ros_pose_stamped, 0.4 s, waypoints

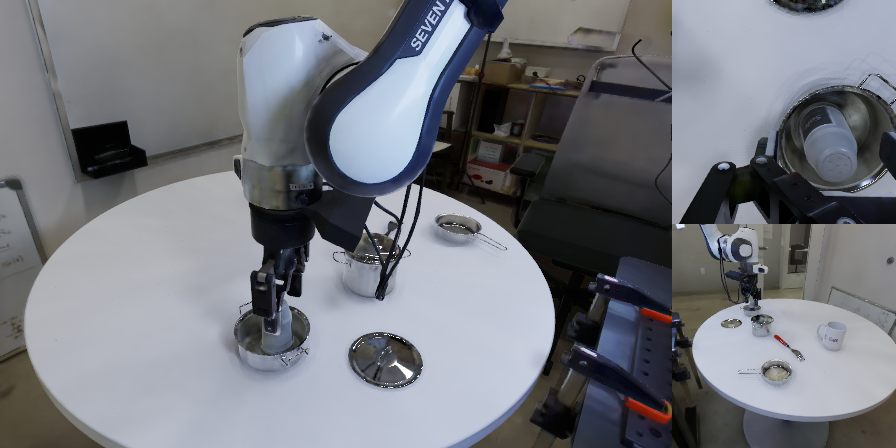R 528 238 62, 0 0 -100, -40 92 0, 75. Camera 228 539 414, 53 -71 -46, -79 -61 5
pose: {position: {x: 0.5277, y: 0.2380, z: 0.0619}, orientation: {x: 0.203, y: -0.979, z: 0.002, w: 0.001}}
gripper: {position: 0.0746}

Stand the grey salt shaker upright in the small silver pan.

pose: {position: {x: 0.5324, y: 0.2418, z: 0.0569}, orientation: {x: 0.203, y: -0.979, z: 0.000, w: 0.000}}
gripper: {position: 0.0738}
